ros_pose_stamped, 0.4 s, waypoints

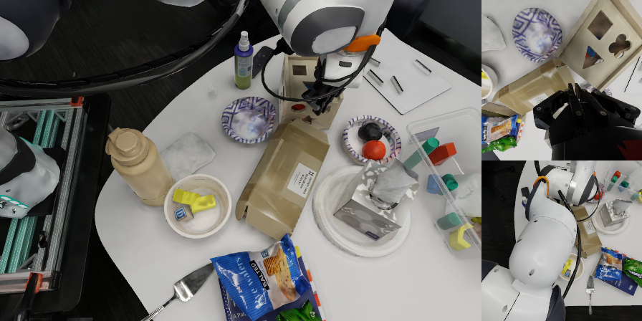R 697 99 144, -1 -1 -100, 86 50 -1, 11. Camera 479 -322 739, 3 45 -89, 100 -7 0
pose: {position: {x: 0.6969, y: 0.0987, z: 0.1444}, orientation: {x: 0.499, y: 0.867, z: -0.006, w: 0.000}}
gripper: {position: 0.0110}

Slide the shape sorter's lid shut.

pose: {position: {x: 0.6882, y: 0.0775, z: 0.2277}, orientation: {x: 0.490, y: 0.872, z: -0.002, w: -0.003}}
gripper: {position: 0.0690}
